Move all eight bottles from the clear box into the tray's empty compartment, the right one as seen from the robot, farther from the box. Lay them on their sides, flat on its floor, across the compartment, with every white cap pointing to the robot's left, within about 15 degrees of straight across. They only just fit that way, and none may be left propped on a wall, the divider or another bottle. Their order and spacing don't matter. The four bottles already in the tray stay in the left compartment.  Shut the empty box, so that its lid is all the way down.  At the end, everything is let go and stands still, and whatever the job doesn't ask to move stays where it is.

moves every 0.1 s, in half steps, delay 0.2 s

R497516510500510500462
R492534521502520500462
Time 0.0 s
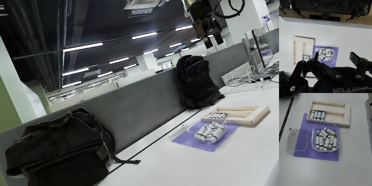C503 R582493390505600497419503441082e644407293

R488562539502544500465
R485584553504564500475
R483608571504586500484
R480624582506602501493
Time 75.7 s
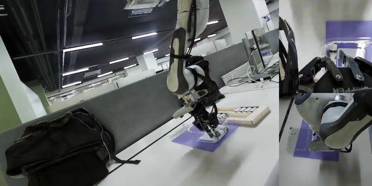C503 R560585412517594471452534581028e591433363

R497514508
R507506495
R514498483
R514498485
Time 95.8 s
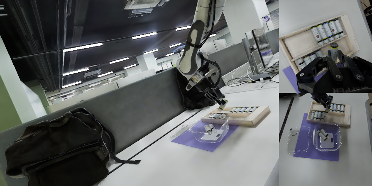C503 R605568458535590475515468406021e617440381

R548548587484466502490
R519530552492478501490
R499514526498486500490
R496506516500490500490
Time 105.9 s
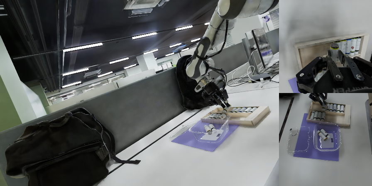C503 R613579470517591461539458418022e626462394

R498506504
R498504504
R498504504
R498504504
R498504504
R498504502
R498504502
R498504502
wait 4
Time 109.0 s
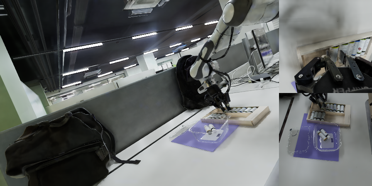C503 R612586471503590456542459419029e630471396

R513492493
R511492495
R507492495
R502494496
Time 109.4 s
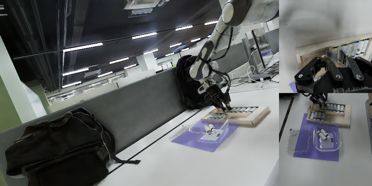C503 R613586470505590456543458420029e630470396

R500496496
hold
hold
hold
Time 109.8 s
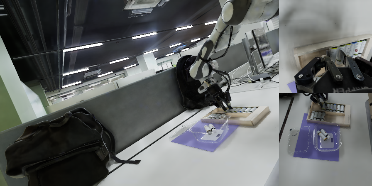C503 R614585470506589456544458421029e630469396

hold
hold
hold
hold
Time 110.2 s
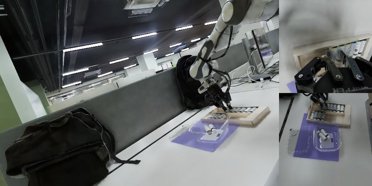C503 R614584470506589455544457421029e629469395

R495490510
R492478517
R487448529
R482422536502498504500
R467428511507488509500
R459448486511484513500
R443460444514476518500
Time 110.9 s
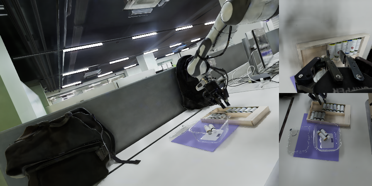C503 R613578472507589456545457421029e629467395

R452476441514478518500
R434474415518470520500
R420468397524460523500
R404462380530450523500
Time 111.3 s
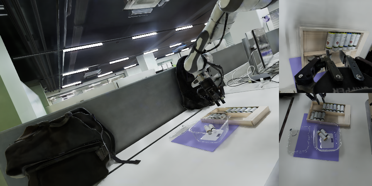C503 R606572469507592462556465425029e628455391

R399456369532446521500
R395462365534440518500
R395472367537438516500
R394484373537436514500
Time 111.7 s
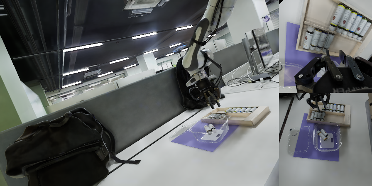C503 R590568454504597474576481438029e628438382

R394492379537436514500
R418522411531450511500
R439548444525462509500
R470560483515478508500
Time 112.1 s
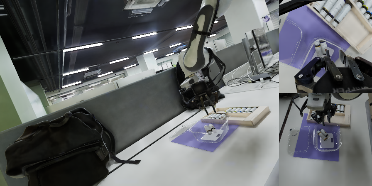C503 R574568435503600491593494464029e624426371

R489564511509492507500
R493556527507500507500
R491548531505502509500
R481532528505504507500
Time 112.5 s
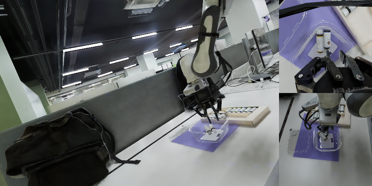C503 R572575428503600497597496477029e621425370

R471518527505504507500
R467508525505502507500
R467506525507502507500
R470506523505502507500
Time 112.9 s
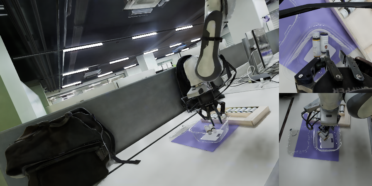C503 R574580429503600497597497477029e622428373

R470506523505504507500
R476506518504504504500
R483506512
R489504505
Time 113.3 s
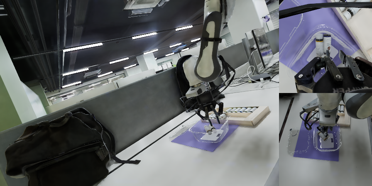C503 R571580432501600499597499477029e621429374

R496502502
hold
hold
hold
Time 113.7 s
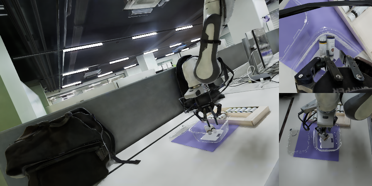C503 R570581432500600500597500476029e621430375

hold
hold
hold
hold
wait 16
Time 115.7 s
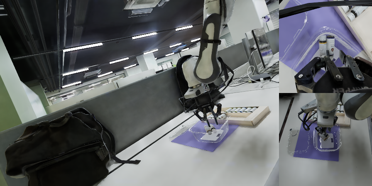C503 R570580432500600500597500476029e621430374

hold
R498512498501498508500
R497522494503494514500
R495528493502494518500
R495534493504492521500
R489538507505492515500
R482540520503494508500
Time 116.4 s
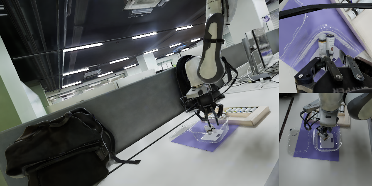C503 R570581431496600501597505476029e623430375

R479538524504496504500
R479540526
R484538522
R486532521
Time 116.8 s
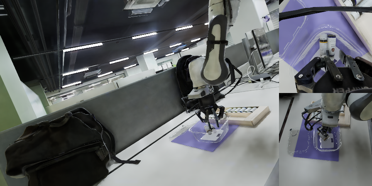C503 R569583431492600503597509478029e624431376

R486526519
R484522518500500498500
R489512509
R496504502
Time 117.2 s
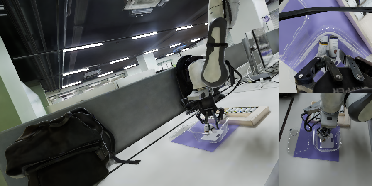C503 R568585432491600502597509478029e623433378

R500504500498500500471
R500504500498500500471
R500504500498500500475
R500504500498500500479
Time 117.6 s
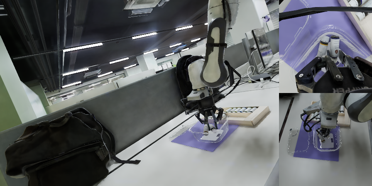C503 R568585432491600503597509479024e623433378

R500504500498500500479
R500504500498500500479
R500504500
R500504500
R502506500
R502506500
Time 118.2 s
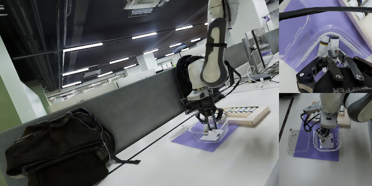C503 R568585432491600503597509478021e623433378

R500504500
R500504500
R500504500
R500504500
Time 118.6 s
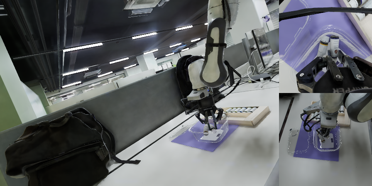C503 R568585432491600502597510478021e623433378

R500504500
R500504500
R500504500
R500504500
R500504500
R500504500
R500504500
R503482490
R506460481498500498490
R505426474
R501392472499498494490
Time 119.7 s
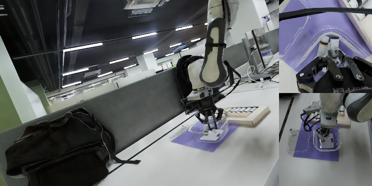C503 R568585432491600502597509478021e623432377

R517370510496520481490
R534362544491542467490
R564404587487570452490
R577452618485590446490
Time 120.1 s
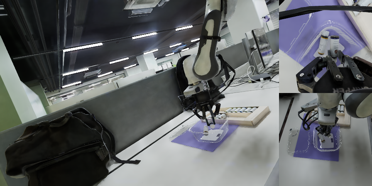C503 R568575430496600496596503474021e624428374

R598492641492594441490
R609520656498592438490
R613544660501576446490
R612556664507560452490
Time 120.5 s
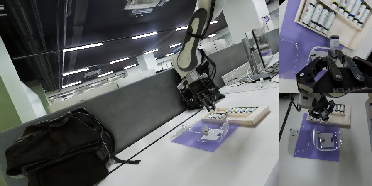C503 R582565444520597483575474439021e620430374

R603556653510546461490
R594550644512536465490
R567534615511526473490
R545518593512520479490
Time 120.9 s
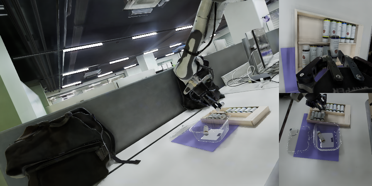C503 R599573462534590473547459422021e615448386

R520500560511512487490
R507484535509508495490
R502476524508504497490
R502474518508504497490
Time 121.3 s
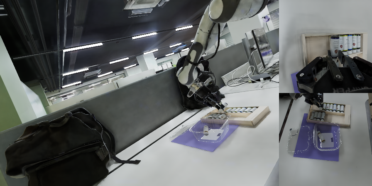C503 R606579472537588470537456418021e614462392

R502476516508504497490
R503478514508504497490
R503478514508504497490
R503478514508504497490
R503480514506504497490
R503484510504502496490
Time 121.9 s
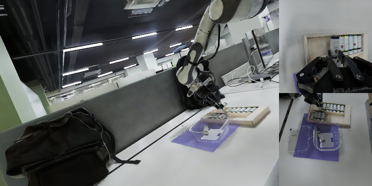C503 R606578473537588471537457417021e614463392

R503490506
R504496500
R504500498
R502500496
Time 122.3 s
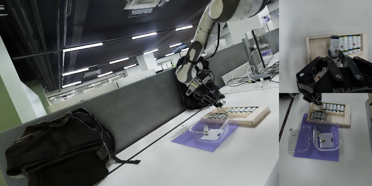C503 R606575474537589472535459416021e614462392

R502502496
hold
hold
hold
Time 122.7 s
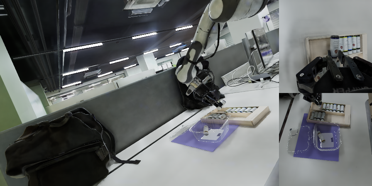C503 R606575474538588472535459416021e614462392

hold
R495516508502498498490
R490530517505496494490
R486538517507498495490
R482544516506498497490
R480546514501500510490
R480544514496500522490
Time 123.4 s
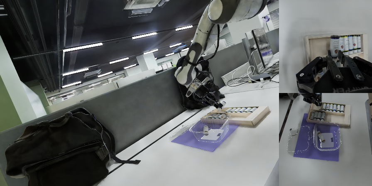C503 R605577474541587473535458416021e613463392

R489540513489502533490
R491538509481502544490
R491536505481502544490
R494532501482502542490
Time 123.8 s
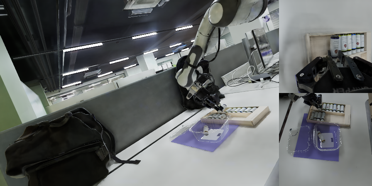C503 R604581473537588470537457417021e614466393

R492522503487500531490
R487514507492498521490
R487504505497498512514
R494498503502496504507
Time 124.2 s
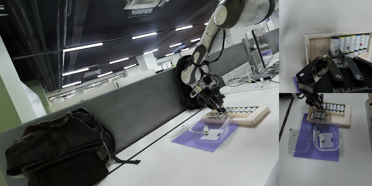C503 R606585472523590463541457420021e620469395

R494498501502496504507
R496498502
hold
hold
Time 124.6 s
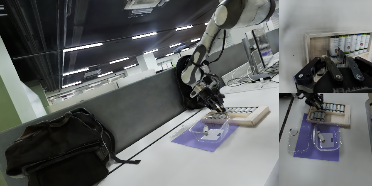C503 R605585472522590463542457420028e620470395

hold
hold
R500500504
R500502504
hold
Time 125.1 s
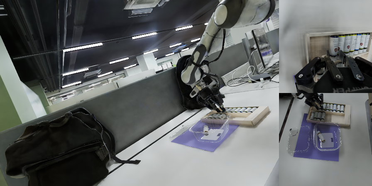C503 R605584472522590463543457421028e620469395

hold
hold
hold
hold
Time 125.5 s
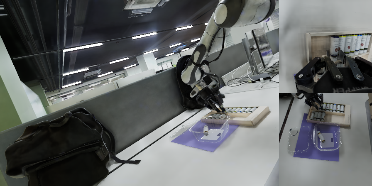C503 R605584473522591464544458421028e620469395

hold
hold
hold
hold
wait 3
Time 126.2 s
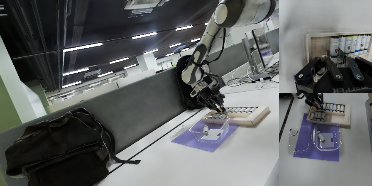C503 R605584473522591464544458421028e620469395

hold
R493486507
R489472513498500500500
R478440518500506498500
R472412517500512496500
R465420488511536491508
R470442475511540489508
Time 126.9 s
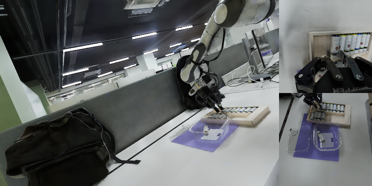C503 R603581475520591465544459420028e620468394

R470460441520562486506
R464472422528582483500
R457474403532598479500
R459466391530608479500
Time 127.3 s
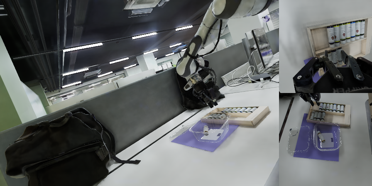C503 R596572474514594468524466409036e619459391

R461460388530614481500
R461460390528616485500
R461464392527618489500
R460470394523618492500
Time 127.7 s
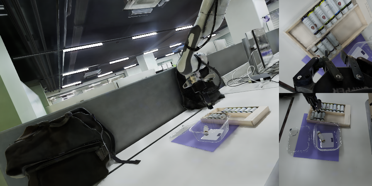C503 R586570462505597477472480406036e618442383

R458476395521620496500
R456482399518620500500
R455486403516620502500
R453490409511618507500
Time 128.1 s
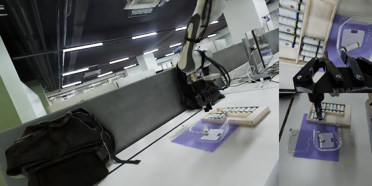C503 R577567449496599488423489437036e615428372

R449492412507616511500
R451518429503602512500
R455544445501588510500
R470560475499556506500
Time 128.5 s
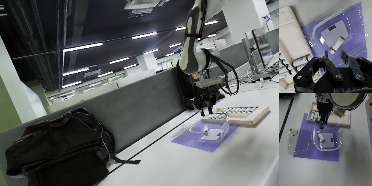C503 R568567436486599499401486491036e612422363

R480568500500532504500
R486566519498516502500
R487564527498510500500
R480552534498506502500
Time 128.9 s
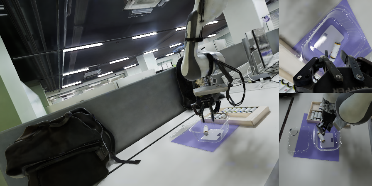C503 R565574431484599504403483518036e608423363

R476542538
R479530532
R481520526
R484514518
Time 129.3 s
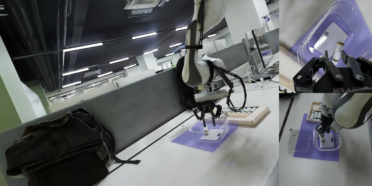C503 R565580433484599504403483520036e607427367

R484512515
R487510513
R487512511
R489510509
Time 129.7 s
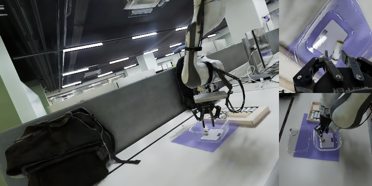C503 R564581435483599504404483520036e606429369

R491510505
R494506501
R496502500
R498498498
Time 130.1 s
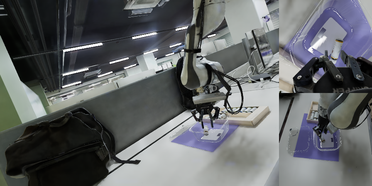C503 R563582436483598504404482521036e606430370

R500496496
R502496496
R502496496
R502496496
R502496496
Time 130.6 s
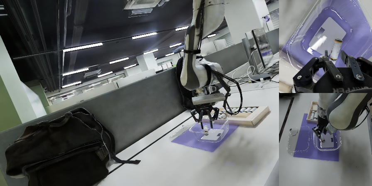C503 R562583436483598504404482522036e605431370

R502496496
R502496498
R500494498
R500494498
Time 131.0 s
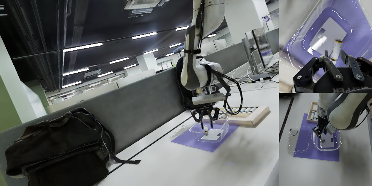C503 R562583436483598504404483521036e606431370

R500494498
R500496498
hold
hold
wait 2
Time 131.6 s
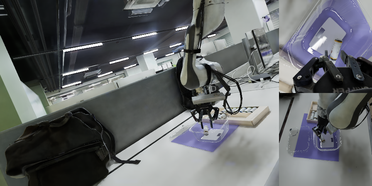C503 R562582436483598504404483521036e606430370

hold
R502498496500508502500
R501496494502514504500
R500494496505526511500
R500494500507536515500
R502496504509536513500
R503500506507530511500
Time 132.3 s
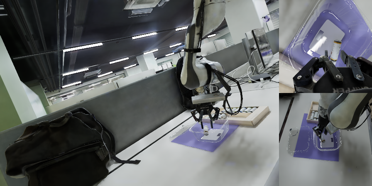C503 R562582435481598504406480529036e607430370

R503500508506520505500
R501502510506510503500
R501502510506506501500
R501502510506504501500
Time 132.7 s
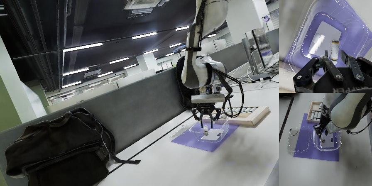C503 R562581435477597508412476540036e609430371

R501502510506504501500
R501502510506504501500
R501504506
R502506502
